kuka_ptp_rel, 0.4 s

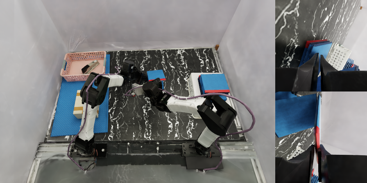R joints 50 92 49 12 41 -68, 357 -84 162, 92 8 -39, 39 5 92, 8. L joints -27 131 81 12 18 -78, 476 -27 40, 55 -60 -58, 40 -42 82, 0. Camera -200 -12 960, 52 4 -85, 0 -100 -5

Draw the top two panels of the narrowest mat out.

R: PTP_REL {A1 0.27, A2 -0.15, A3 -0.18, A4 -0.07, A5 0.25, A6 0.20}
R: GRIP(0.0)
L: PTP_REL {A1 -0.32, A2 0.82, A3 -1.43, A4 2.26, A5 -0.21, A6 -0.19}
